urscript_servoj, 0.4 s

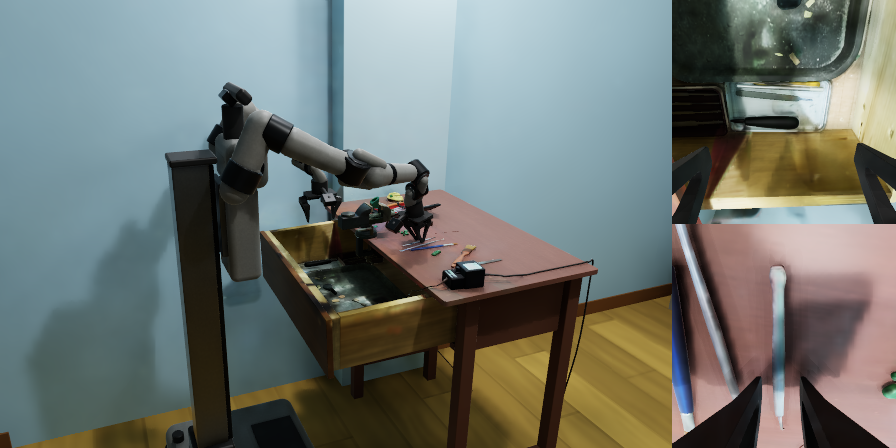R joints -61 10 -52 -52 -85 -61 -34, 566 -60 14, 24 4 -97, -21 98 -1, 24. L joints -55 73 -74 -142 -8 57 -58, 309 179 43, 2 0 -100, -100 2 -2, 89. Camera -359 -1634 722, 35 87 -34, 93 -37 0
servoj([-1.0647, 0.1751, -0.9151, -0.8994, -1.4899, -1.0728, -0.5996]) # right
rq_move(187) # right
servoj([-0.9586, 1.2759, -1.2942, -2.4779, -0.1312, 1.0008, -1.0165]) # left
rq_move(3) # left

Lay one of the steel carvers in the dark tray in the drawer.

servoj([-1.0502, 0.1698, -0.9120, -0.8950, -1.5079, -1.0573, -0.5888]) # right
